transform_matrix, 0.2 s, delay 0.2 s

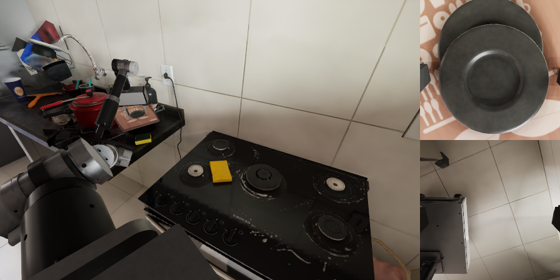R 463 -415 104, 4 1 -100, 1 -100 -1, 82. L 409 1036 152, 23 33 -91, 85 -53 2, 82. Base. Head 51 34. Camera 112 57 623, 52 64 -56, 78 -63 1
right matrix: 0.999 0.009 0.040 0.463 0.008 -1.000 0.012 -0.415 0.040 -0.011 -0.999 0.104; gripper: 0.082
left matrix: 0.477 0.849 0.228 0.409 0.781 -0.528 0.334 1.036 0.404 0.019 -0.915 0.152; gripper: 0.082
base: 0.000 0.000 0.000
head: 0.890 0.594

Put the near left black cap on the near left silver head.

right matrix: 0.999 0.009 0.040 0.463 0.008 -1.000 0.010 -0.415 0.040 -0.010 -0.999 0.104
left matrix: 0.477 0.849 0.228 0.408 0.780 -0.528 0.335 1.036 0.405 0.019 -0.914 0.150; gripper: 0.055
head: 0.888 0.592
